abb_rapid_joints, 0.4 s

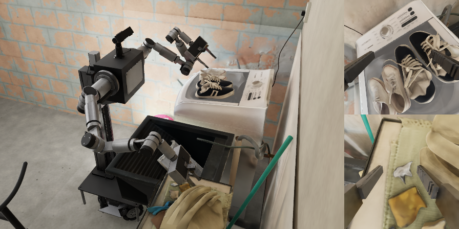R joints -27 38 59 -63 66 77 -14, 655 -547 202, 60 12 -79, 19 -98 0, 55. L joints -149 -81 118 -140 -17 142 -12, 473 378 367, 79 1 -62, -28 -88 -37, 92. Camera 870 -1474 1223, -28 78 -56, 94 34 0
T_ROB_R: MoveAbsJ [-26.7,38.2,59.4,-63.4,65.7,76.9,-14.2], vmax, fine, tool0;
T_ROB_R: g_MoveTo 54.7;
T_ROB_L: MoveAbsJ [-149.0,-80.8,117.5,-140.2,-17.4,141.5,-12.4], vmax, fine, tool0;
T_ROB_L: g_MoveTo 92.0;

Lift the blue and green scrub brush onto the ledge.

T_ROB_R: MoveAbsJ [-25.8,38.2,59.2,-64.4,65.4,78.1,-13.1], vmax, fine, tool0;
T_ROB_R: g_MoveTo 64.2;
